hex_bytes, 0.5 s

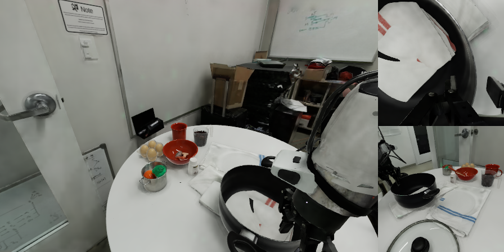R 222 375 190, -2 100 5, 8 6 -100, 41. Camera 480, 0 46 89, 100 -1 0

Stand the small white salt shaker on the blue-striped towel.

54F2806C4835687B076D8
